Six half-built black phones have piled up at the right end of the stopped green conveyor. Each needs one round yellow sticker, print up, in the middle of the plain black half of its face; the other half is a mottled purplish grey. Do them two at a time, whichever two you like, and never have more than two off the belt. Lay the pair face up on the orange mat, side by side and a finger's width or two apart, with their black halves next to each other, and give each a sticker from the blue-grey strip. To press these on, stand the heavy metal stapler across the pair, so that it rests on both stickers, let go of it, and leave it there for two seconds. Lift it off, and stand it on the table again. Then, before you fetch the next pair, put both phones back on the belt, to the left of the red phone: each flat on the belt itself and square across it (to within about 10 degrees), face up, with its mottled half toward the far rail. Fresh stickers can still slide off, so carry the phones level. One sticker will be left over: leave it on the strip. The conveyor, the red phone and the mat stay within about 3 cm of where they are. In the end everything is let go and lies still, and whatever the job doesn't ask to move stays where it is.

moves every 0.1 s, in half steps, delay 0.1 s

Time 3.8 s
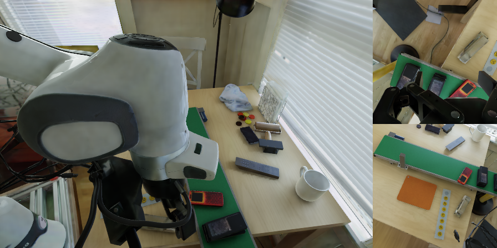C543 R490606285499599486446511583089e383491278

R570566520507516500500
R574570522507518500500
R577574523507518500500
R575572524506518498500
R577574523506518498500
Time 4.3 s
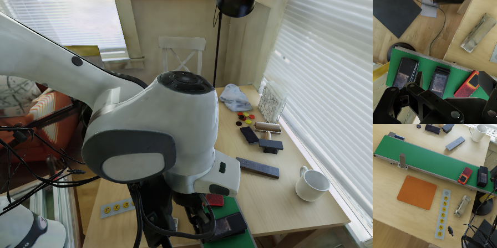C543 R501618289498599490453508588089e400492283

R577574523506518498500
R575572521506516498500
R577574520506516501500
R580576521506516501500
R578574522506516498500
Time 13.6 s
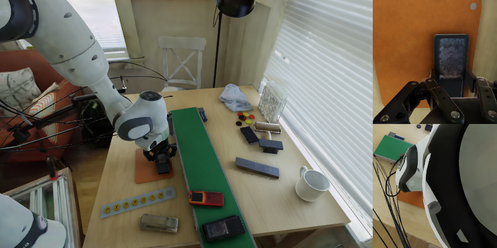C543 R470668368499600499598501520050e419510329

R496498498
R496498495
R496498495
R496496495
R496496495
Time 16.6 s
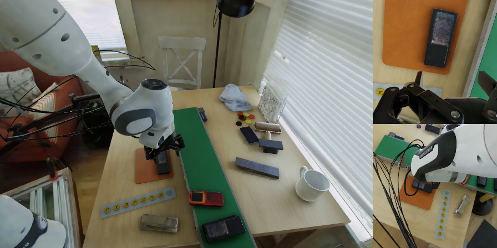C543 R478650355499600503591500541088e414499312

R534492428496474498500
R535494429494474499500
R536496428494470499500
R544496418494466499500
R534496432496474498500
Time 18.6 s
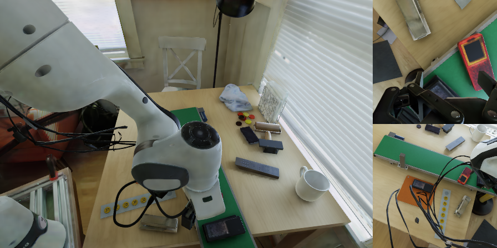C543 R506647304500600502545498589088e424500297

R548516440497478502500
R551516438497476502500
R552516436497474502500
R559516429497470502500
R548516444497478502500
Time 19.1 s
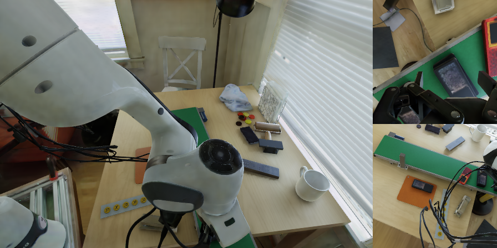C543 R514646291500600502530498595088e429501294

R550518440497476502500
R554518438497474502500
R561518428497470502500
R550518443497478502500
R550518443497476502500
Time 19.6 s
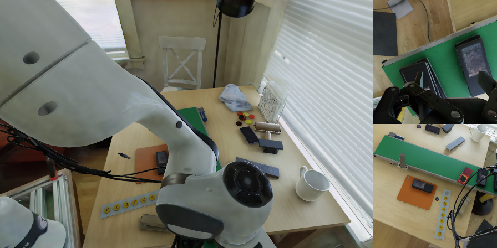C543 R522646278500600501514499599088e433504291

R548520447498474504500
R548518450498472504500
R542518456497476502500
R537526463497478502500
R531532472497480502500
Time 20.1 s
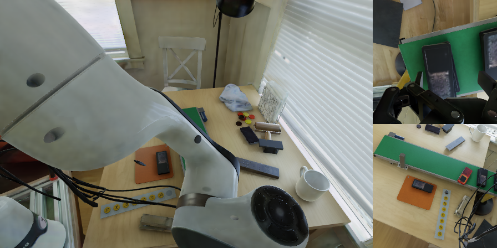C543 R527646269499600501499499600088e438507288

R528536477497482502500
R525534479497484502500
R523532483497488502500
R516530491497492502500
R509530498
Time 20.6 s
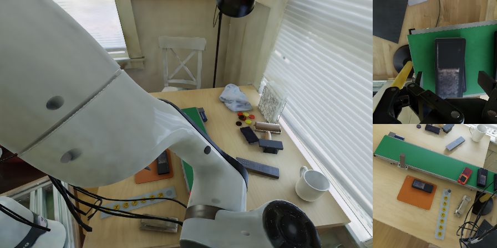C543 R529649266499600501490499599088e441509286

R505530504
R505528504
R507524500
R508520497
R509518496
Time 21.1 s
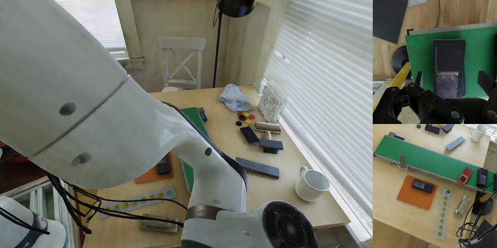C543 R529651267498600501489499599088e442510286

R509518496
R509516496
R510512497
R509508498
R506502498
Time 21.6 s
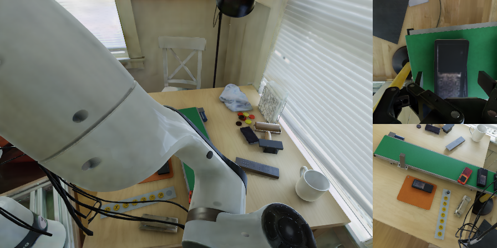C543 R530653267498600500489500599088e443511287

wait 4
R497498500
R497498500
R496498498
R496498498
R496498498
R496498498
R496498498
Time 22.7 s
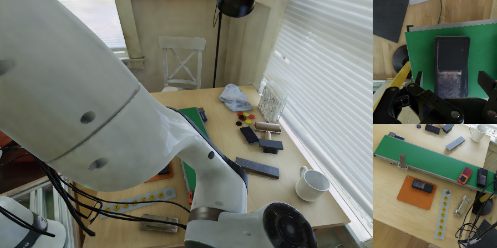C543 R530653267498600500488500599088e444512287

R496498498
R497498500
hold
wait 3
R497498500500500500460
R497498500500500500460
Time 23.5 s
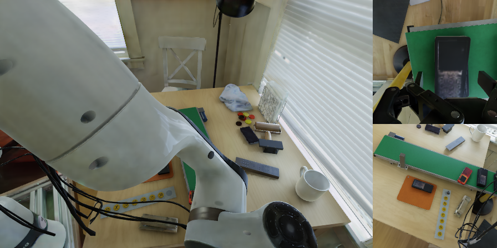C543 R530653267498600499489501599086e444512287

R497498500502500499460
R498498501502500499460
R498498501502500499466
R500498500502500499476
R500498500502500499480
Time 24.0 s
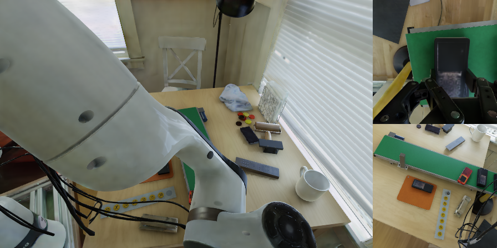C543 R530653267498600499489500599050e443512287

R503498500502500499480
R503500500502500499480
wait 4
R501490502
R501478504
R501460504
R498448504
R484456515501488504490
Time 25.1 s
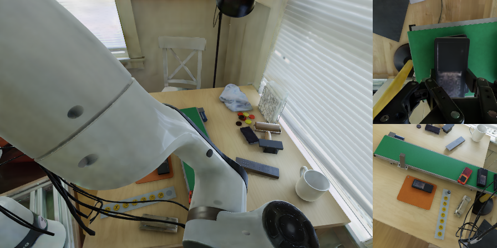C543 R531650267500600500489500599050e441510287

R471470524499478506490
R452484546499466506490
R439494565498458504490
R442496563498462504490
R442496566497462502490
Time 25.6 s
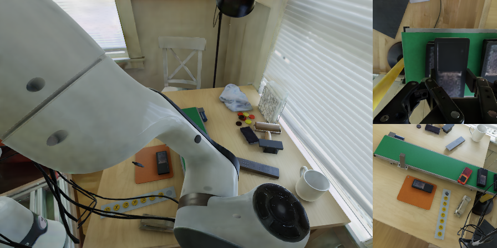C543 R525646274499600501474499596050e436506287

R439494565497464500490
R437494569497462500490
R451494548497472500490
R451492551497472500490
R449492552497468500490
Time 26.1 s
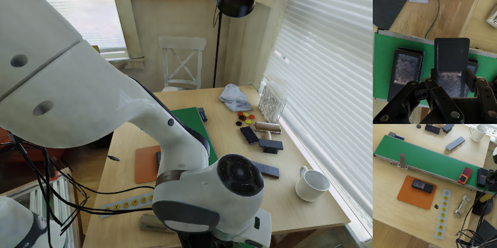C543 R516646286498600500457499590050e430502289

R443494564497464500490
R455494551497472500490
R454492552499472498490
R450492554499470498490
R445492563499464498490
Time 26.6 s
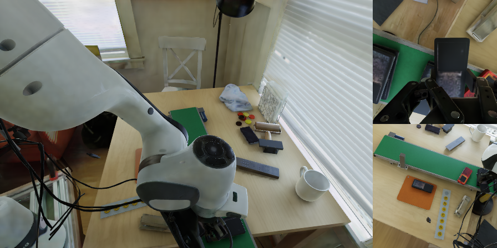C543 R507646297498600500442498582050e425499291

R458492548496472498490
R456492552496472498490
R453492555496470498490
R446494565499466498490
R460494550499474498490
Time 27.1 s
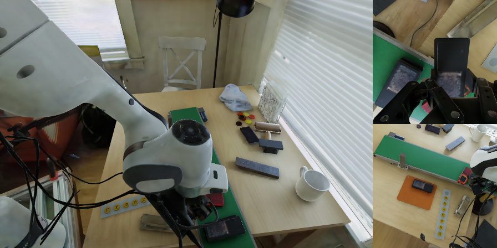C543 R498646309498600499429499570050e420497293

R458494551499472498490
R456492555499470498490
R449492565499464498490
R461492551499472498490
R459492553498472497490
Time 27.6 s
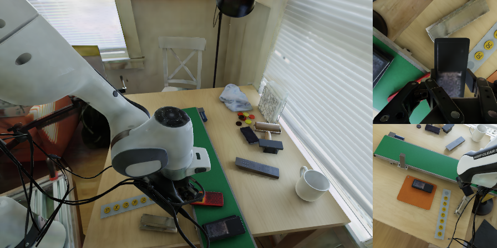C543 R489646320498600500418498557050e416496294

R459492555498470497490
R450494564499466498490
R462494550499472498490
R460494554499472498490
R458494558499470498490
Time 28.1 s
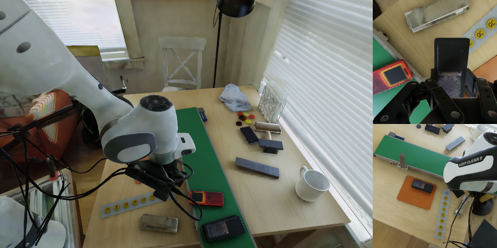C543 R480646330498600499410499544050e412495296

R451494568499466498490
R464492552499472498490
R462498553499472496490
R462502556499470496490
R453508567500466497490
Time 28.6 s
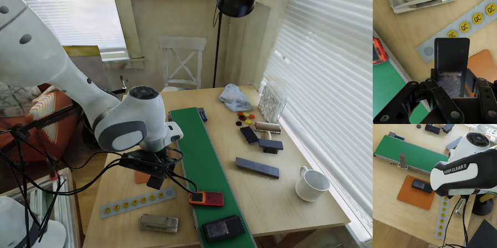C543 R472647341499600499404499528050e410494298

R463506555499472498490
R464514556499472498490
R464526559499472498490
R457536567499468498490
R462536560500474500490
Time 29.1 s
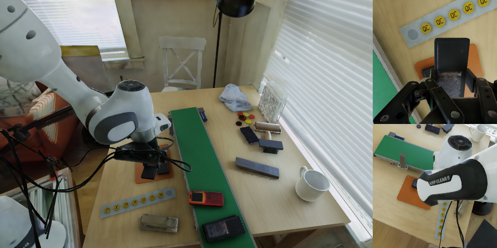C543 R463648351500600499401500511050e409495302

R462546563498472501490
R463552565498470501490
R466556568498468501490
R472562566500470500490
R480562560500474500490
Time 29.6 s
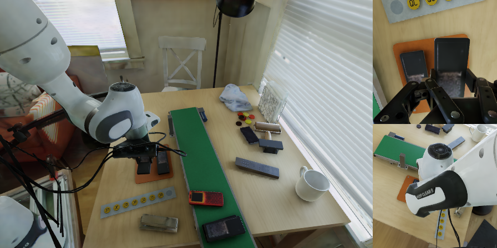C543 R454655360500600499400500491050e414498308

R487558550498478501490
R499546536498486501490
R508542524497492500490
R515538516
R515538514
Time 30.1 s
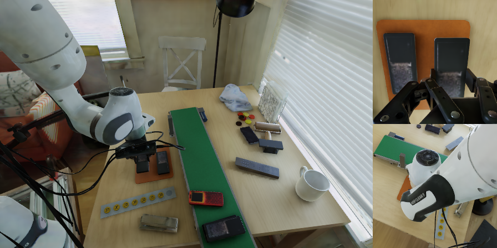C543 R451662365499600499402499480050e419502313

R514536512
R512532509
R511530504
R511528502
R511526502
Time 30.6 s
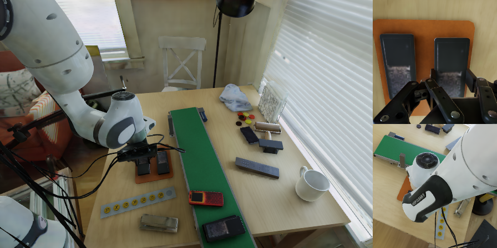C543 R451666364499600499402499480050e421504316

R511520504
R509516506
R510514507
R510512507
R510512507
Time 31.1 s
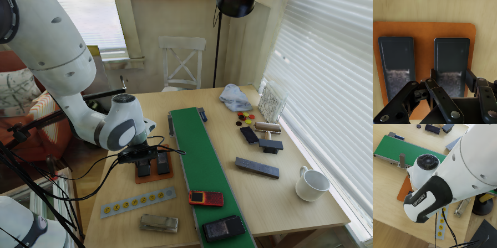C543 R451667364500600499402499480050e422505317

R509512508
R508510507
R505506506
R502504503
hold
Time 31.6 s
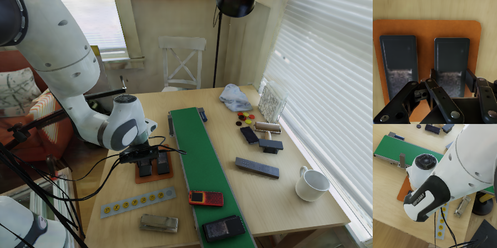C543 R452669365500600498402500481050e423506318

hold
R499496498
R499496498
R499496498
R499496498
R499496498
R499496498
R499496498
R499496498
R499496498
R499496498
R499496498
R499496498
R499496498
R498498497
R498498497
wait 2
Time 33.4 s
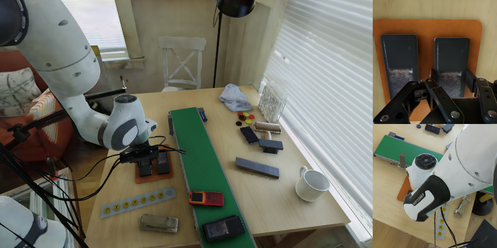C543 R452668365500600498402500481050e423506319

hold
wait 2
R500502500501500502514
R500502500501500502511
R500502500501500502511
hold
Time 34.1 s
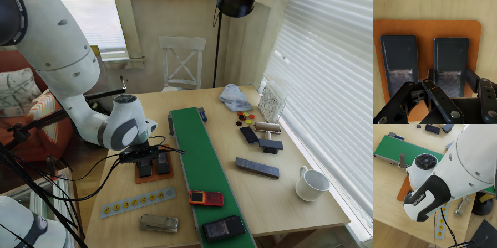C543 R452668365500600498402500481061e423506318

hold
hold
hold
hold
hold
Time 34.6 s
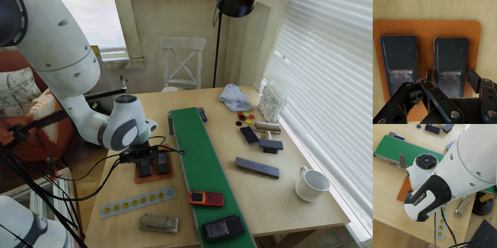C543 R452668365500600498402500481061e423506318

hold
hold
R500490500
R500478500
R500460500
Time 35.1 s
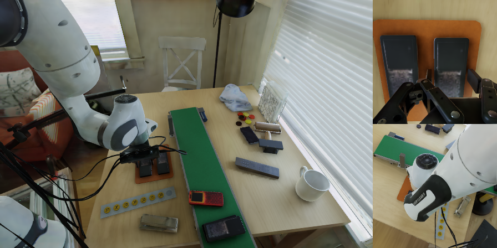C543 R452668365500600499402499480061e423505317

R500446497
R505450486497512500500
R509462476496522498500
R518476457496534498472
R524486445496544501472
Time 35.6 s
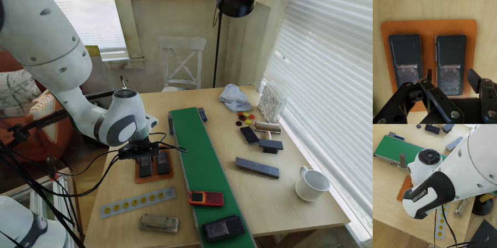C543 R454662364500600500401500487059e421502313

R534492432496552501475
R543492423497556500486
R546492421496556498500
R546490421498556497500
R547490425499556498500
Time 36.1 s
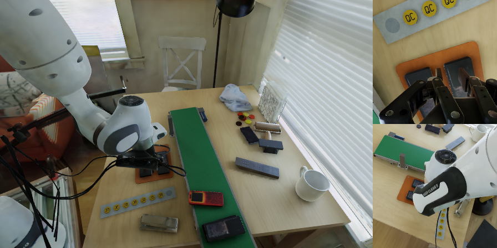C543 R461662351499600498402499518033e421501309

R545490427500558497500
R548490427500558497500
R546492428500556497500
R533492451499542498500
R528494457499540498500
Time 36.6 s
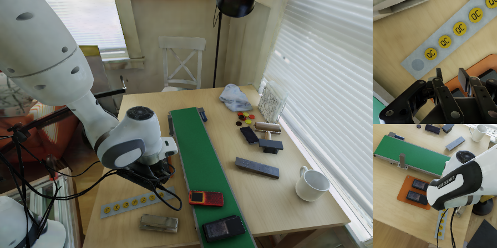C543 R470662337498600499412499547033e422500305

R524498462499540498500
R523498468499536498500
R520506473499534498500
R516514481499530498500
R512520486499526498500
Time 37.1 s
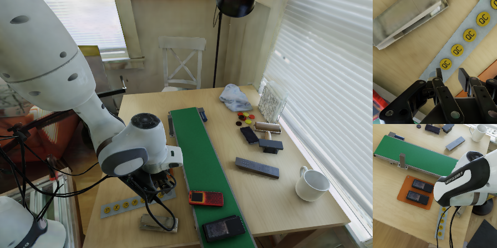C543 R473662331498600499422499563033e424500303

R510524490499524498500
R510524493499518498500
R505522496499514498500
R500522500499510498500
R494522502499508498500
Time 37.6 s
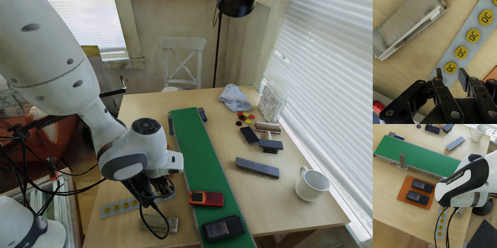C543 R473665329498600499427499568033e426502304

R494518502499508498500
R495514504499506498500
R499510506499506498500
R502508506499506498500
R502506506499506498500
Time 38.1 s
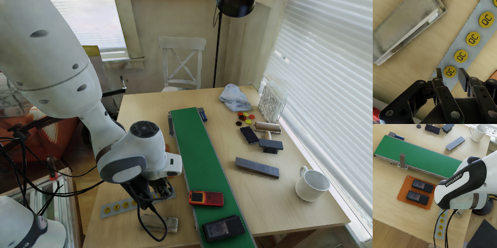C543 R472666329499600499427499569033e427502305

R502506506499506498500
R502506503
R503506500
R504504499
R504502499
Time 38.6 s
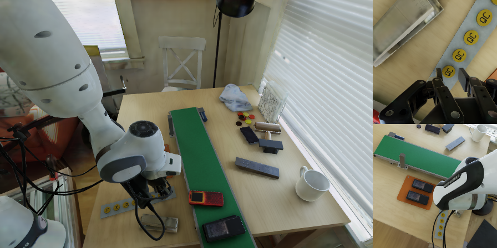C543 R472667330499600499429500571033e427503306

R506500501
R504500502
hold
hold
hold
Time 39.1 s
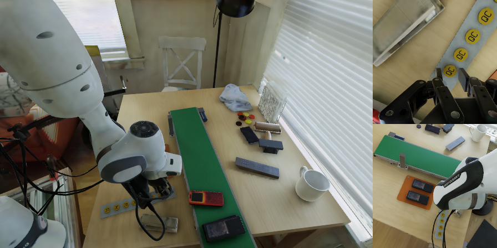C543 R472667330499600499429500571033e428503306

hold
R497506500
R497510500
R496516501
R498514501
R500514503
R501512502
R501508502
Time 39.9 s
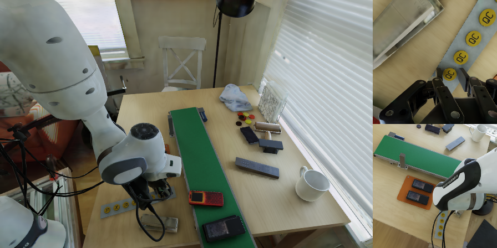C543 R472669330499600499429500571033e429504307

R500508500
R500508500
R498508501
R498506501
R498508501
R498506501498500501477
R497506500498500501477
R497508500500500503479
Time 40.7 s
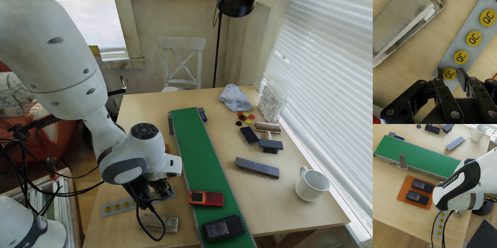C543 R472669331500600499429500571021e429504307

R495508496500500503489
R494508495500500503489
R495508494500500503489
R494508495
R494508495
R495508494
R494508495
R494508495
R494508495
R495508494
R494508495
R494508495
R495508494
R494508495
R495508494
R494496495
R494484495
R494464495
R494444495
R496436508
R497432522
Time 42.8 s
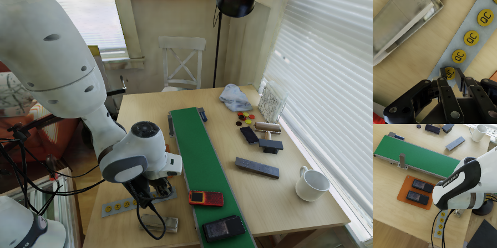C543 R473667331499600499429500571021e427503307

R495444551
R492458576500502500490
R489472566
R489480573
R494484576
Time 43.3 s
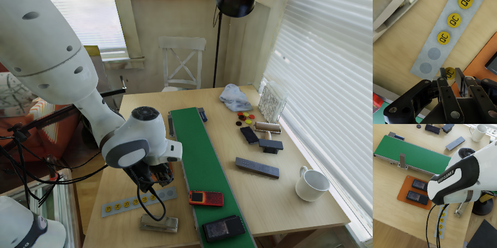C543 R473661341500600499430500571021e423501308

R497488577
R499492580498502504490
R499496573
R500496564
R500496547
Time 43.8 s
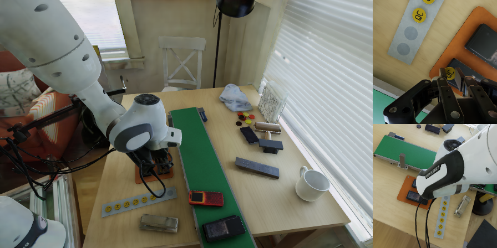C543 R473660355500600499430500572021e422502312

R499502538
R497508530
R496510525
R497510522498502501490
R496506518
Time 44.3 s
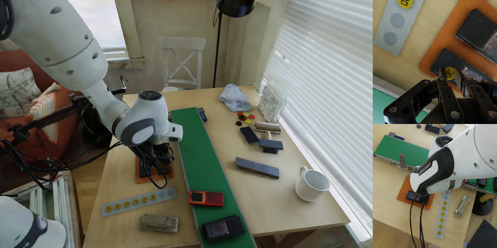C543 R473662360499600499431500572021e424505315

R496504508
R496504501
R497506492
R498504494
R499500496
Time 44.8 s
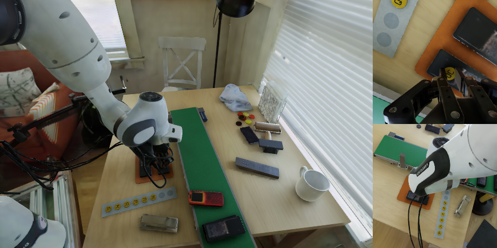C543 R472665361498600498431500573021e425506317

R502496496
R502494496
R502492496
R502492496
R499492496
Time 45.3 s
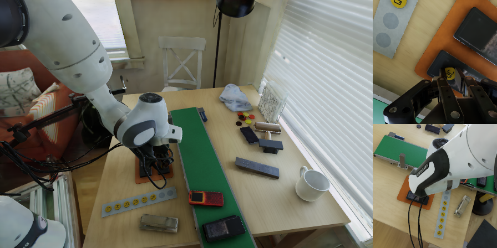C543 R472665361499600498431500573021e425506317

R499492496
R498492497
R498492497
R496494498
R496494498
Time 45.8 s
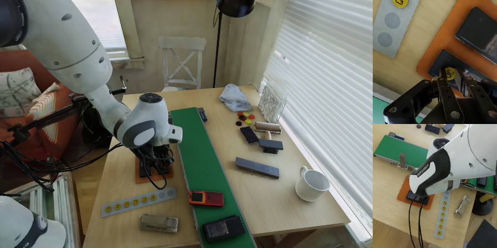C543 R472665360499600499431500573021e425506317

R497496500
hold
hold
hold
hold
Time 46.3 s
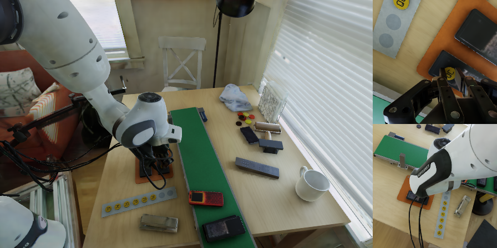C543 R472664360499600499431500573021e425506316

R500506503
R501512504
R498512501
R497512500
R497512500
R498510501
R501510502501500502514
R502508503501500502512
R502508503500500500512
